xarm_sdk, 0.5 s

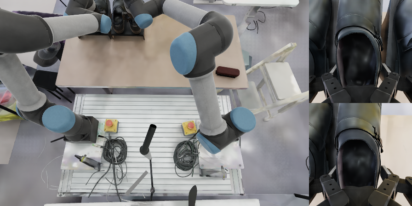R 645 101 136, 36 -1 -93, 1 -100 1, 77. L 648 332 134, 35 0 -94, 2 -100 1, 75. Camera -188 -8 935, 34 -1 -94, 0 -100 1
right.set_servo_cartesian([644.5, 101.0, 136.2, 179.3, -21.2, 0.7])
right.set_gripper_position(766)
left.set_servo_cartesian([647.8, 332.3, 134.4, 179.6, -20.3, 1.0])
left.set_gripper_position(747)

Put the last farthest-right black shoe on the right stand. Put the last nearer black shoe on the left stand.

right.set_servo_cartesian([644.5, 100.8, 138.8, 179.3, -21.3, 0.6])
right.set_gripper_position(850)
left.set_servo_cartesian([646.7, 332.3, 135.8, 179.4, -20.2, 1.5])
left.set_gripper_position(850)
